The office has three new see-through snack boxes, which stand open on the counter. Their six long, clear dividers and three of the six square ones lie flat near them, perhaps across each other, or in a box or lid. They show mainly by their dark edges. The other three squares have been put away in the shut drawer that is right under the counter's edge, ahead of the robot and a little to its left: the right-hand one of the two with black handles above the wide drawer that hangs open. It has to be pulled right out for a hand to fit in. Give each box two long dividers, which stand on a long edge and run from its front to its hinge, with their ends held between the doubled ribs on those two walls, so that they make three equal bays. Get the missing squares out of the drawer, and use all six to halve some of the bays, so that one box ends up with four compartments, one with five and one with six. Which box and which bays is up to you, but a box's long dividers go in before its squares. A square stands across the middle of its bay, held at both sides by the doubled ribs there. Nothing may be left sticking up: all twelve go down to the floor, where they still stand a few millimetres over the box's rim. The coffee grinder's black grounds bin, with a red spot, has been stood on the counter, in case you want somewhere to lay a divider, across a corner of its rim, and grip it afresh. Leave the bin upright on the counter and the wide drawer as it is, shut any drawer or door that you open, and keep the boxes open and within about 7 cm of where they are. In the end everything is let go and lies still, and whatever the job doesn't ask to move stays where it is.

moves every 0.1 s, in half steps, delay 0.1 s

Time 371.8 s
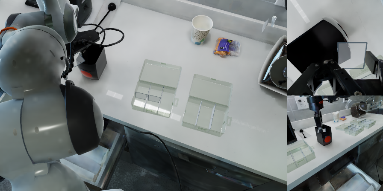C563 R437713395501600500419501441047e457602285

R507494508
R501496504
hold
hold
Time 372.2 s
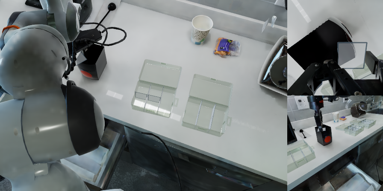C563 R438712396501600501419501442047e457602285

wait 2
R497504500
R497506500
R497504500498500501516
R497502500498500501516
R500500500500500500516
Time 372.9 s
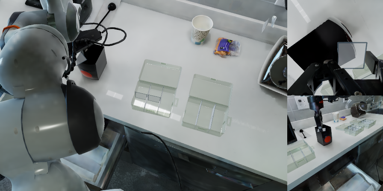C563 R437713396500600500419501442054e457602285

R500500500500500500510
hold
hold
hold
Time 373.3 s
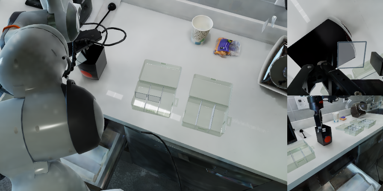C563 R437713396500600500419501442064e457602285

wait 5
R497476497505500490467
R495454494511500482467
R485454486527502461470
R478462474540502446479
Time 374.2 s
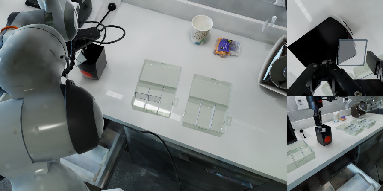C563 R437710397508600504420509441042e456602284

R467476462550502435488
R462488454555502433500
R468494454558502433500
R473494457560500434500
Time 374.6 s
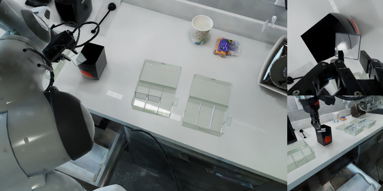C563 R432707395542586528431551448030e453600279

R487498464558502433500
R495500473558502430500
R499510487558500430500
R502520499558500430500
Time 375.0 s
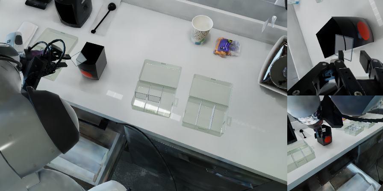C563 R430707389569555548457584466030e446602280

R500526506558498433500
R498526510558498433500
R492518515550498445500
R486512518541496456500
